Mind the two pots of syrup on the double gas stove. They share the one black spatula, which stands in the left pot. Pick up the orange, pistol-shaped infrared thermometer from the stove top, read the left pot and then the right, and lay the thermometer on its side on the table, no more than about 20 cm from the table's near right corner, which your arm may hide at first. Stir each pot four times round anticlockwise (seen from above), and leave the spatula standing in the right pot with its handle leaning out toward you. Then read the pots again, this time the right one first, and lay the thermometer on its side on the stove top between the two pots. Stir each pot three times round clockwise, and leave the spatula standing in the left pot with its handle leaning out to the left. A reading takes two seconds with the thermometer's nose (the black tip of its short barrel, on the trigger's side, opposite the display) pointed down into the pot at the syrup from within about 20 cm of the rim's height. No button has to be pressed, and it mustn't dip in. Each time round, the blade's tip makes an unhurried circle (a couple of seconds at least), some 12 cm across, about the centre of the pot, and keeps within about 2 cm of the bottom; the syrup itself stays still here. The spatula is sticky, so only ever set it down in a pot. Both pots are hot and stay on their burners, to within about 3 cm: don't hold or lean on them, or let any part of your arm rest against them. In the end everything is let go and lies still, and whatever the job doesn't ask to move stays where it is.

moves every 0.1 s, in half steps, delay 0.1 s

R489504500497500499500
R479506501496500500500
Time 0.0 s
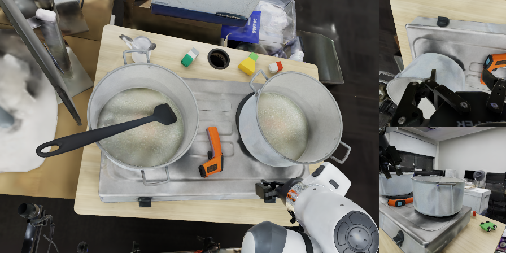C570 R602676264521593530403524493088e549605132

R449516502489502500500
R426524502483504500500
R432522502485504501500
R427528506485504501487
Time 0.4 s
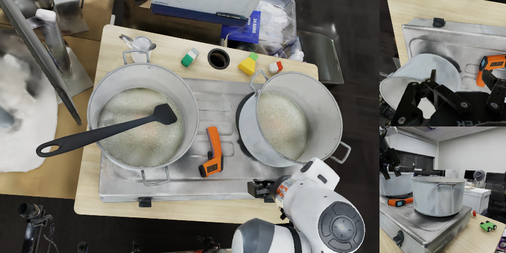C570 R596678264522594525404525492088e548604133

R426536509484504504487
R426538509484504504489
R429546522486504508490
R435552537489502511491
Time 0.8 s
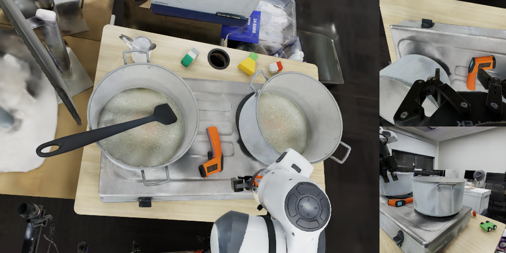C570 R586683266522596519404524490074e549602137

R445552542491502510493
R455550562492500512500
R463550576492498514500
R467548583495498515500
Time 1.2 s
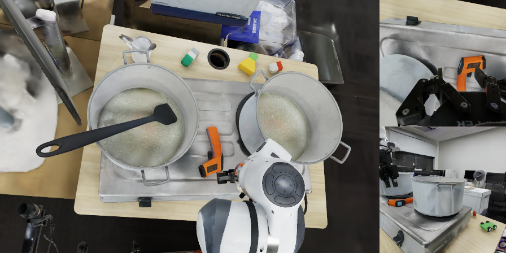C570 R578691270518597514403520488066e551598146

R476538573496498512500
R481534567496498512500
R484528559496498512500
R486522554498496511500
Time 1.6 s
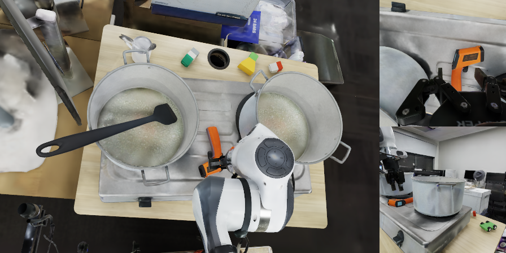C570 R574698279513599511402514487066e553594159

R488518547499496509500
R490516542500496506500
R490512536500498506500
R490510531500498506500
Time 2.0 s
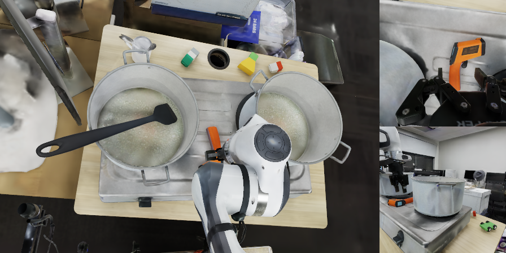C570 R572701284510599510402511486066e554592167

R492508529500498506500
R492508529500498506500
R494508528501498508500
R494504524502498506500
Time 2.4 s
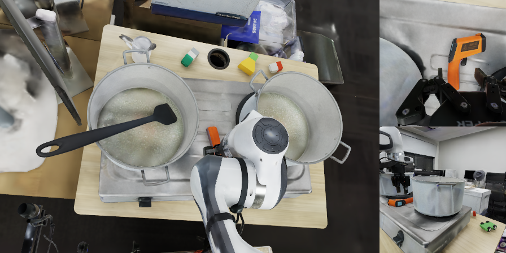C570 R571703287508599508402509485066e554592171

R497502520502498506500
R497500516
R497498514
R496496512
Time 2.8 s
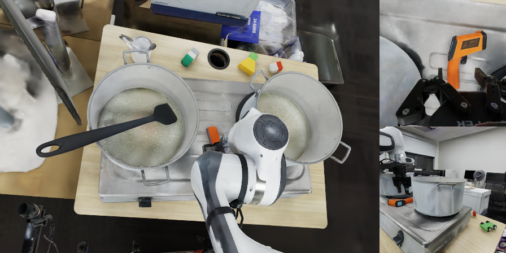C570 R571703288507599508402508485066e554592173

R496496512
R497498510
R500500506
hold
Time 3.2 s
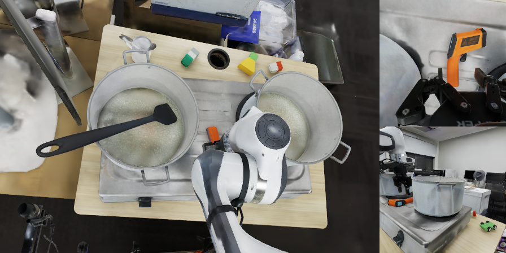C570 R571703289506599509401507484066e555592173

hold
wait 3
R500506504
R500512511500498500500
R498532518500496500500
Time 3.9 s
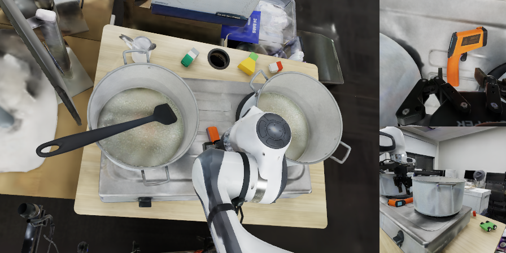C570 R571703290505599510401507484066e555592174

R500546522
R500542517
R502544512
R501538508
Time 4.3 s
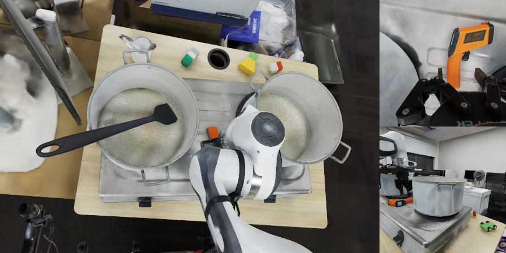C570 R570709292505599510402507483066e555592179

R500534506
R500530504
R500524500
R499520498
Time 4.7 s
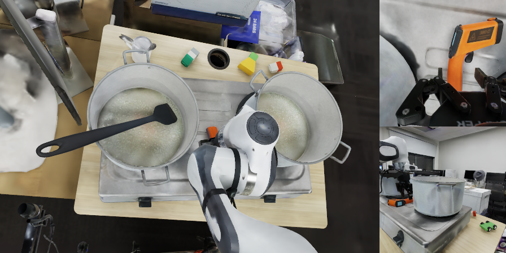C570 R571714294505599509402507483066e555592184

R499520496
R499518496
R498514494
R499510492
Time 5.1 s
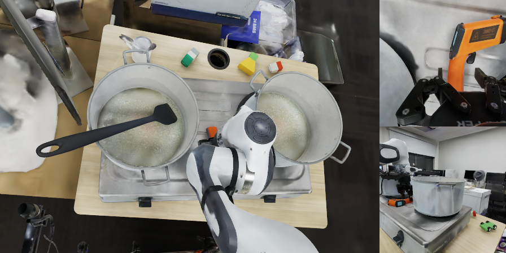C570 R571716294505599509402507483066e555593186

R499502492500498500460
R499498492502498499460
R499496492502498499460
R499494492500498500460
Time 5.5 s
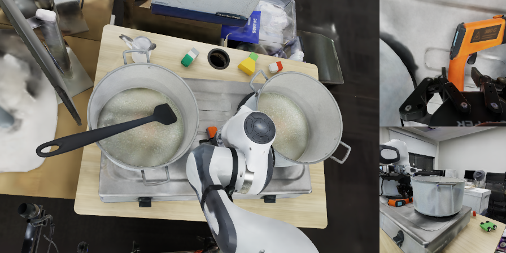C570 R571717294505599509402507482049e555593186

R498494490500500500460
R498494490500500500462
R498494490500500500462
R498494490500500500462
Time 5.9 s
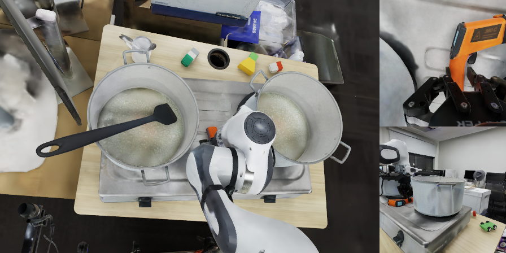C570 R571717294505599510402507482038e555593186

R498494490
R498494490
R498494490
R498494490
R499496492
R500496494
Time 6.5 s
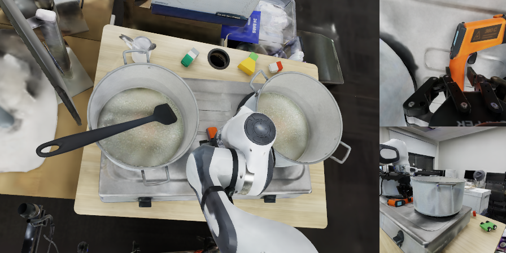C570 R571716294505599510402507482038e555593185

R499498496
hold
hold
hold
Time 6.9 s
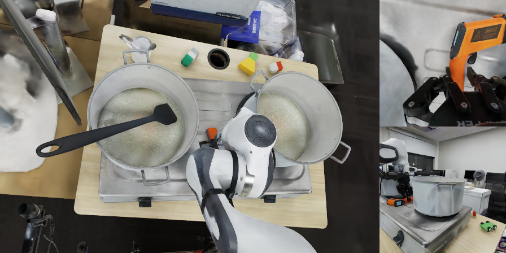C570 R570716293505599510402507482038e555592184

hold
R502490499
R502476499
R501446491500498496490
R499420485502496493490
R496394461505492485490
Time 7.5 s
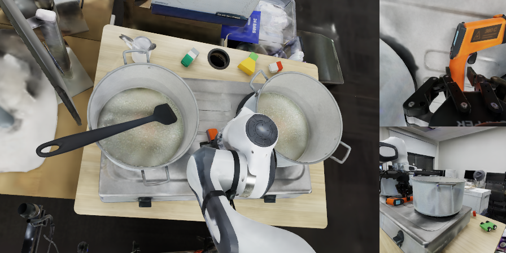C570 R570713292505599509402507481038e555592181

R492380439509490478490
R484376418512486470490
R481380405515484466490
R479382427518486463490
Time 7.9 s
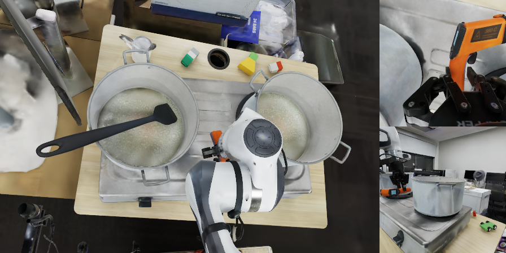C570 R569696285515598512405517474038e554593165

R481382456519488461490
R479380508520490458490
R477380552522492457490
R474378585522494457490
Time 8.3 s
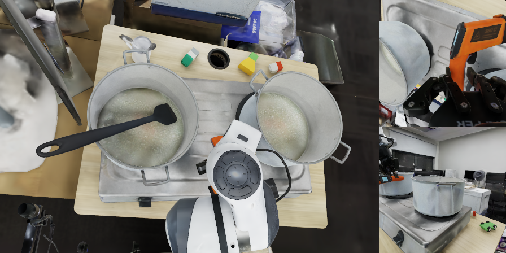C570 R564678279531592524412537469038e551598146

R471376605520496458490
R465378618519498459490
R460384626519498459490
R446398634519500459490
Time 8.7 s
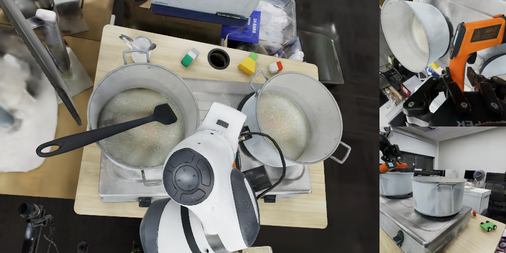C570 R560659290548580537424559472038e546597148

R433410639520502456490
R427432630519504461490
R428450619518504468490
R432464609515504473490
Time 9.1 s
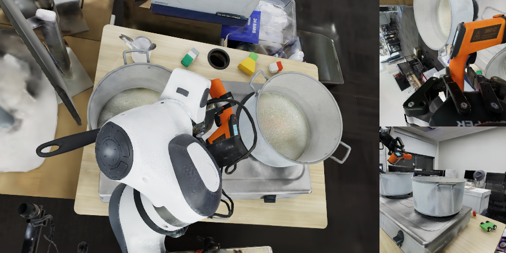C570 R551644305565562545440577480038e542594160

R448476590512504481490
R454482582509502484490
R459484573508502486490
R463486565508502488490
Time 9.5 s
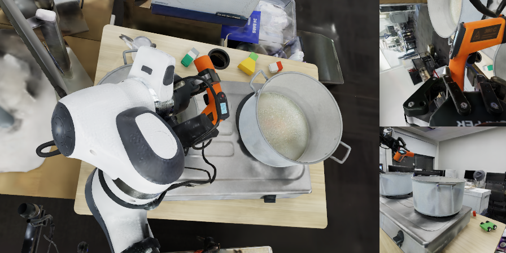C570 R544639314573550547450586486038e540593171

R465492560507502491490
R469496554506502493490
R473500549504500494490
R479504540
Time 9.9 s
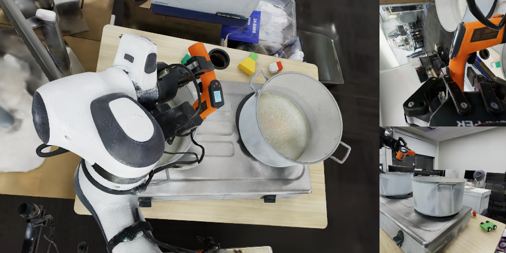C570 R540636319576543549456589491038e540593179

R482504537
R482504537502500499490
R482502537503500497490
R480504538
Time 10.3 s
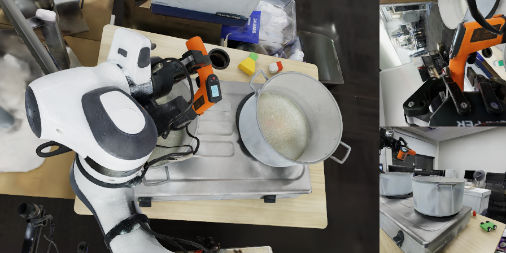C570 R538635321577540549458590492038e540593182

R481508535
R484510532
R487510528
R490510523
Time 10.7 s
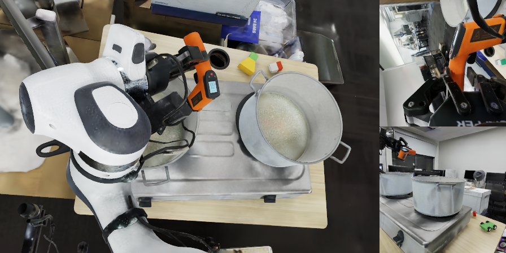C570 R537634323578539549459591493038e540593184

R490512523
R491512521
R491512521
R493512520
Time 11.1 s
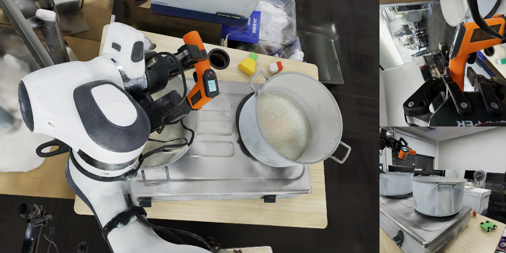C570 R537634324578539549459591493038e540593185

R495508515
R497504510
hold
hold
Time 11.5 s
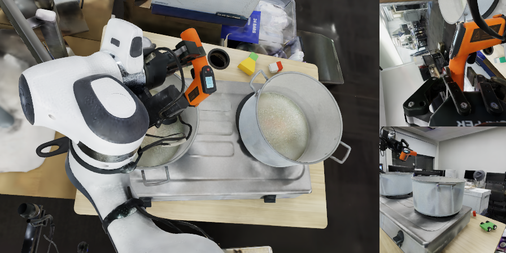C570 R536636326577540549458591492038e541594188

R500496496
R500498496
R502498495
R502498495
R502498495
R502498495
R502498495
R502498495
R502500495
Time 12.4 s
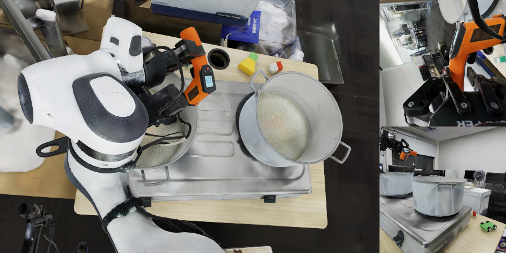C570 R536635326577540549458590493038e541594189

R503502497
R503502497
R503504497
hold
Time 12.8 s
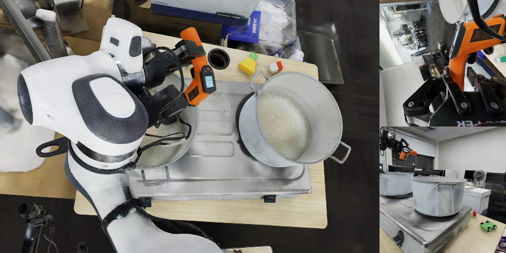C570 R536635326577540549458591493038e541594188

hold
hold
hold
hold
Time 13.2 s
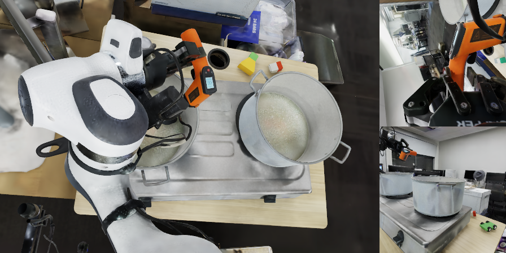C570 R536635326578539549459591493038e541594188

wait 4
R508500505
R518500508
R547500516500496500490
R569500523500492500490
R563500519499492498490
R571496518499490498490
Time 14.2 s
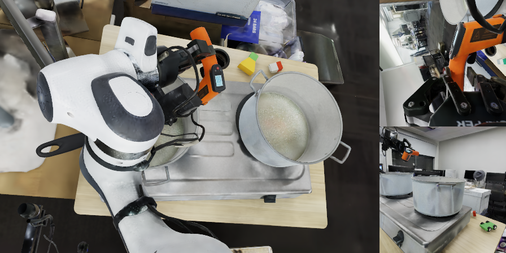C570 R543636328577540550458590493038e541594187

R573496517500488496490
R582494518500486496490
R565494514500488496490
R568496515499488496490
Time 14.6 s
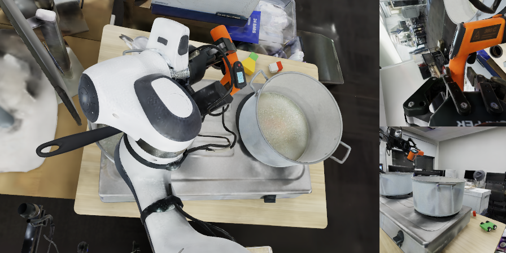C570 R555636331575540553458590492038e542593183

R568496517499486496490
R579494522499484496490
R565496518500486496490
R568496517500486496490
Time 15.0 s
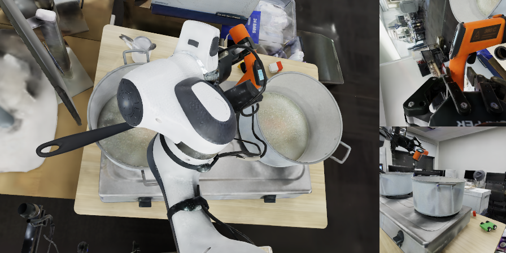C570 R566635333572540556458590489038e544593181

R569498519499486496490
R577498522499484496490
R563498519499486496490
R565498520498486494490
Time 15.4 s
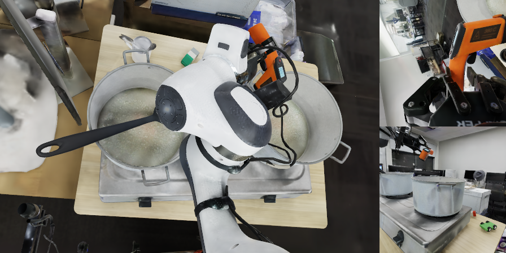C570 R578635336569540560458590488038e545592180

R568498521498486494490
R576498527499484496490
R562500523499488496490
R566504528499486496490
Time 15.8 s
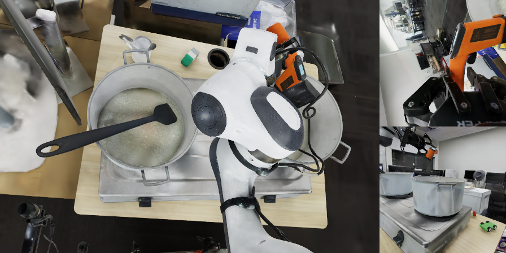C570 R590633337566539564460591486038e547592180

R568506534497486497490
R577506539497484499490
R565506537497486499490
R569502540499486496490
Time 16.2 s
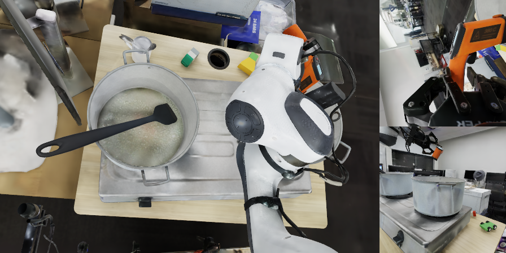C570 R601634338563540567461590483038e550592182

R572502543499484496490
R575502546499482496490
R566504544499484496490
R558506540499486496490
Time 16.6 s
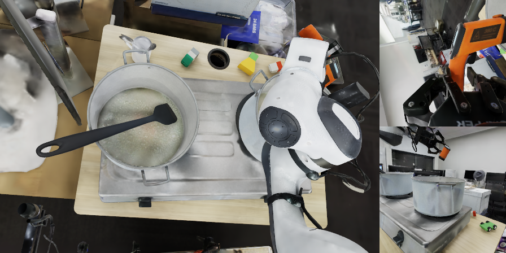C570 R612634340559540571462590481038e553592185

R546506538499486496490
R541506536499486496490
R536504533499488496490
R532506533499490496490
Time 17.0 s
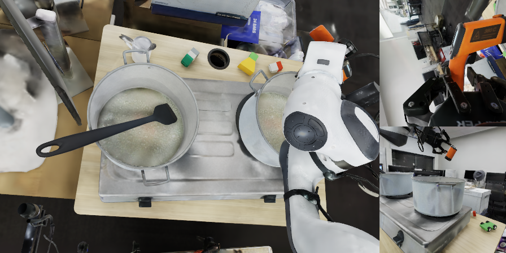C570 R619634341555540574463590479038e556593188

R527506531499490498490
R516506530499492498490
R517506528499492498490
R516506526499492498490
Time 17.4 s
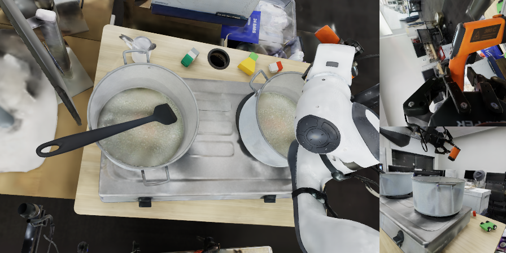C570 R623634342553539575464591478038e558593190

R520508525499492498490
R520508525499492498490
R516508526499494498490
R510506526
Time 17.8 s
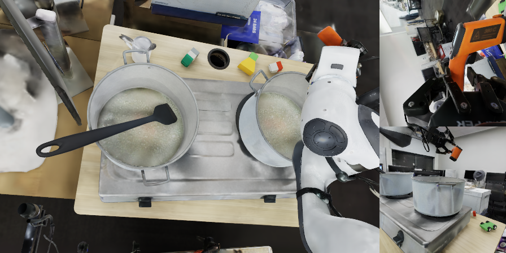C570 R625634342552539576464591478038e559594191

R504506526
R503506525
R503506525
R503506525
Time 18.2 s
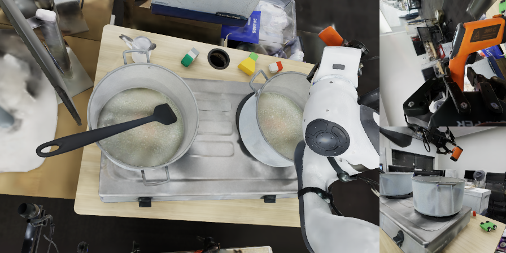C570 R626634342551539577465591478038e560594191

R502506523
R500504517
R500502511
R498498505
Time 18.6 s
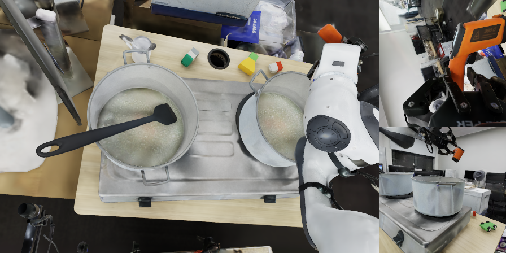C570 R627635345550539577465591477038e561594193

R496498500
R497498497
R498498494
R500500494
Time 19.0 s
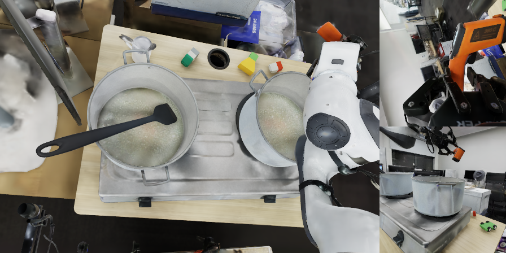C570 R626635346550539577466591476038e561595194

R500500494
R500500494
R500500494
R500500494
R500500494
R500500494
R500500494
R500500496
R500502496
R500504496
R500504496
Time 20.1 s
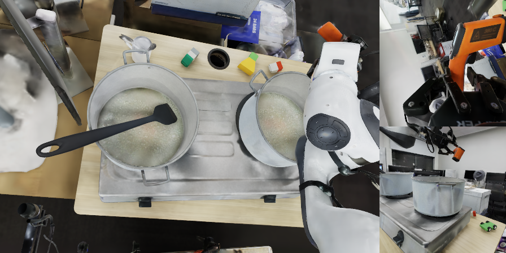C570 R626635346550539577466591477038e561594194

R499502498
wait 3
R505502490498500501490
R507506480496502500490
R518514452489504500490
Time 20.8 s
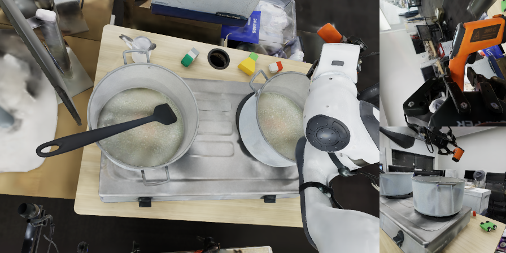C570 R626635345550539577465591477038e561594193

R527520430484504497490
R525516435486504497490
R525518424484506497490
R526520417482506498490
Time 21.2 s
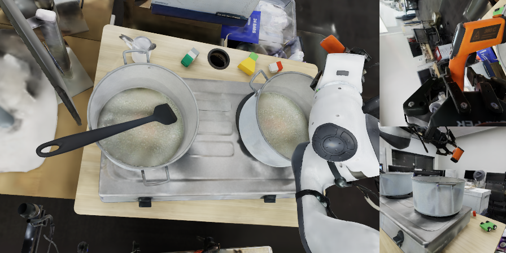C570 R630638337552543574465590473038e559593189

R530526410480506499490
R520520428485504499490
R519522426485508501490
R523524425486510503490
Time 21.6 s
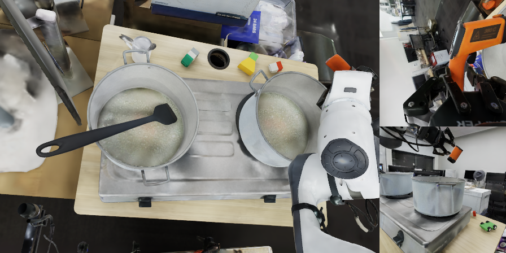C570 R634641326554548569464588468038e556592182

R528528417485514506490
R522520434489510506490
R524522433493514509490
R527524430493516511490
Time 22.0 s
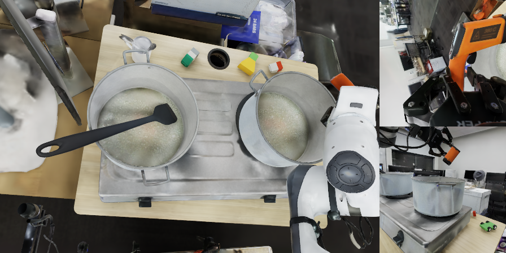C570 R639644315558552563460585466038e554592177

R533528423493520515490
R524520440494516513490
R526520439496516512490
R527524434497520514490
